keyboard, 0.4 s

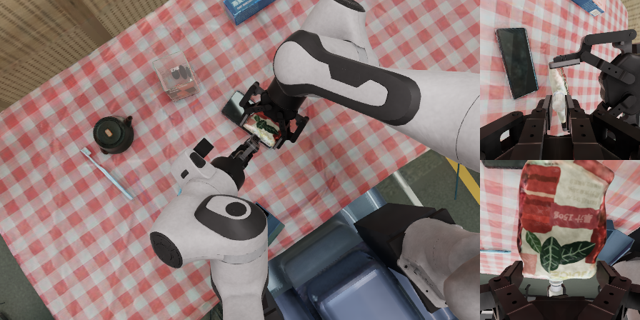R 43 915 116, -41 71 -58, 82 0 -58, 79. L 21 887 89, 42 71 57, 55 -70 47, 14. Camera 1096, 0 100 6, 100 0 0

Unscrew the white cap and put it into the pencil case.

R> x19 L> a1 r2 s1 j1 x14
